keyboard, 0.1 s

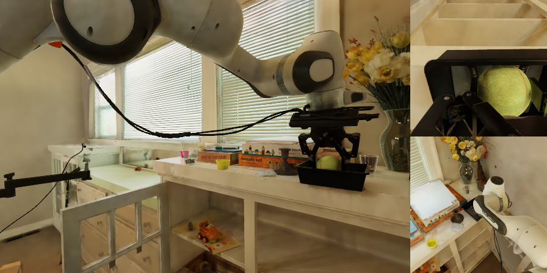R 343 111 554, 19 96 22, -75 0 66, 63. Camera 164, 0 3 100, 100 2 0

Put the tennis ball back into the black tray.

> f1 w1 x40
